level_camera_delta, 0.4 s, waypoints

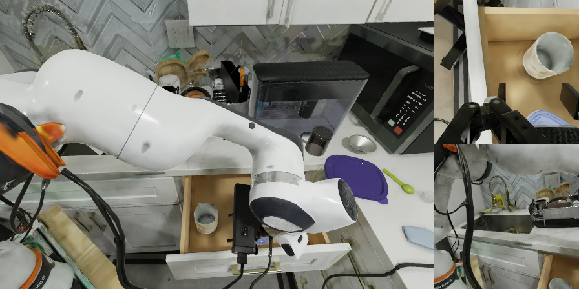R 43 588 253, -52 83 20, 8 -18 98, 65. Camera 566, 0 70 71, 100 0 0

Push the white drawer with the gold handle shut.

R510490470498496501440
